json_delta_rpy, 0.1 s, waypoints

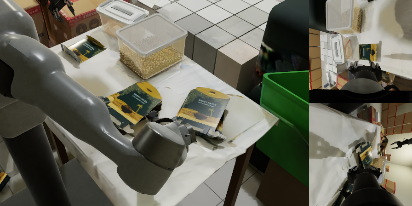R 379 -165 86, 29 76 -59, 10 58 80, 19. L 440 479 173, 38 5 -93, -92 -10 -38, 59. Camera -142 -837 1033, 45 54 -71, 77 -64 0

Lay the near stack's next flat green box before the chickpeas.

{"right": {"position": {"x": -2.7, "y": 2.4, "z": -17.7}, "rotation": {"roll": 6.8, "pitch": -4.3, "yaw": -0.7}, "grip": 0.22}, "left": {"position": {"x": 0.2, "y": -0.5, "z": -0.1}, "rotation": {"roll": 0.0, "pitch": 0.1, "yaw": 0.0}}}
